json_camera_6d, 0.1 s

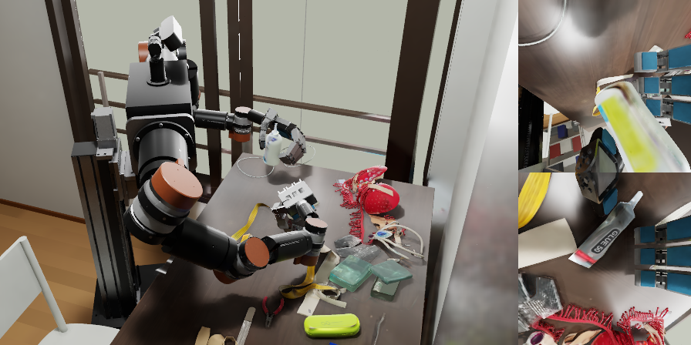R 129 179 2020, 36 79 49, -29 59 -75, 43, tips -99 -62 138, -104 -119 139, -78 -135 135, -52 -151 132. L 47 -78 2155, -47 85 -24, 88 46 -9, 46, tips -101 58 140, -107 128 140, -76 137 136, -42 139 125. Camera 1316, 0 -83 -56
{"right": {"position": [0.129, 0.179, 2.020], "rotation": [0.884, -0.131, -0.448, -0.292, 0.594, -0.750], "gripper": 0.043, "thumb": [-0.099, -0.062, 0.138], "index": [-0.104, -0.119, 0.139], "middle": [-0.078, -0.135, 0.135], "ring": [-0.052, -0.151, 0.132]}, "left": {"position": [0.047, -0.078, 2.155], "rotation": [-0.033, 0.253, 0.967, 0.884, 0.459, -0.090], "gripper": 0.046, "thumb": [-0.101, 0.058, 0.140], "index": [-0.107, 0.128, 0.140], "middle": [-0.076, 0.137, 0.136], "ring": [-0.042, 0.139, 0.125]}}

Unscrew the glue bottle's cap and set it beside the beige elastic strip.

{"right": {"position": [0.128, 0.173, 2.015], "rotation": [0.882, -0.127, -0.454, -0.300, 0.592, -0.748], "gripper": 0.046, "thumb": [-0.099, -0.062, 0.138], "index": [-0.104, -0.118, 0.139], "middle": [-0.078, -0.134, 0.135], "ring": [-0.052, -0.151, 0.132]}, "left": {"position": [0.047, -0.078, 2.155], "rotation": [-0.033, 0.253, 0.967, 0.884, 0.459, -0.090], "gripper": 0.045, "thumb": [-0.101, 0.058, 0.140], "index": [-0.107, 0.128, 0.140], "middle": [-0.077, 0.138, 0.137], "ring": [-0.042, 0.138, 0.125]}}
